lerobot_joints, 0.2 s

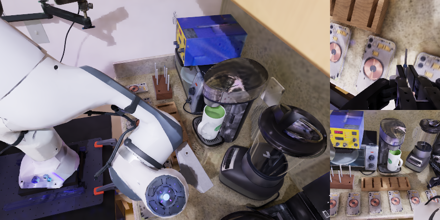R joints -96 12 59 -141 20 137 109, 400 -196 88, 14 42 -89, 30 -88 -37, 8. Camera 324 -455 749, 15 65 -75, 97 -23 0
{"j1.pos": -95.9, "j2.pos": 11.7, "j3.pos": 58.9, "j4.pos": -141.2, "j5.pos": 20.5, "j6.pos": 137.2, "j7.pos": 109.5, "grip.pos": 10}

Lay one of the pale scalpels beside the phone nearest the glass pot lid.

{"j1.pos": -83.1, "j2.pos": 16.0, "j3.pos": 44.3, "j4.pos": -136.5, "j5.pos": -3.5, "j6.pos": 144.3, "j7.pos": 135.0, "grip.pos": 0}
